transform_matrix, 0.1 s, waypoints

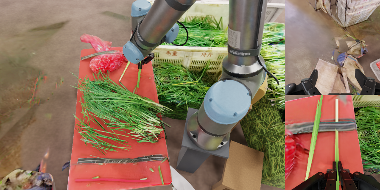R 338 -645 378, 0 1 -100, -98 -18 0, 7. L 369 411 854, 49 -1 -87, -2 -100 -1, 87. Camera 150 -2 1120, 15 -54 -83, -96 -27 1
right matrix: 0.180 -0.984 0.004 0.338 -0.984 -0.180 0.005 -0.645 -0.004 -0.004 -1.000 0.378; gripper: 0.007
left matrix: 0.873 -0.021 0.488 0.369 -0.021 -1.000 -0.005 0.411 0.488 -0.006 -0.873 0.854; gripper: 0.087

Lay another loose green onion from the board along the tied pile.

right matrix: 0.181 -0.983 0.007 0.339 -0.983 -0.181 0.001 -0.645 0.000 -0.007 -1.000 0.388
